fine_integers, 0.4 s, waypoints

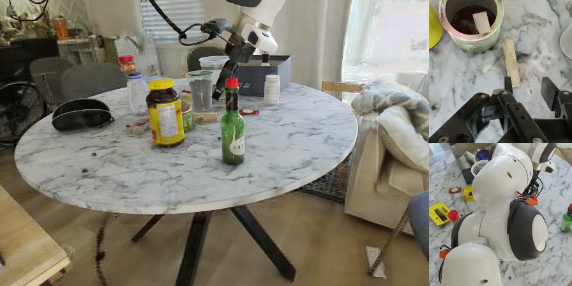R 652 -221 86, -16 46 -87, 91 41 5, 40. Camera 85 -659 280, 70 56 -44, 61 -79 -5
65225,-22146,8598,-14549,-22813,-4369,4020

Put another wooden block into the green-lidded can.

64892,-22254,7821,-15050,-22176,-4020,3977
